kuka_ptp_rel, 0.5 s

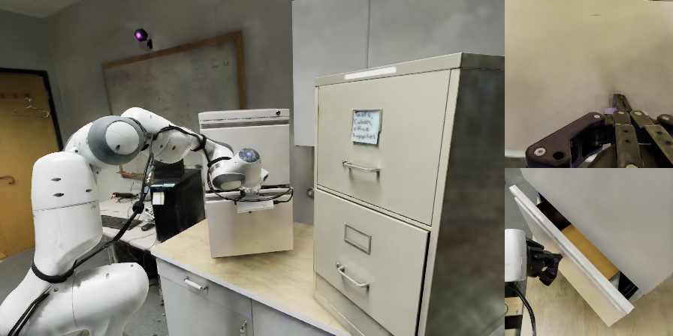R joints 55 15 -60 -118 60 141 -83, 676 31 267, 48 35 -80, -62 78 -3, 0. Camera -180 -551 698, 81 53 -23, 54 -84 -5

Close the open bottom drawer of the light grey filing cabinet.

PTP_REL {A1 -1.58, A2 3.07, A3 1.80, A4 3.18, A5 1.58, A6 -0.86, A7 0.53}
GRIP(0.2)
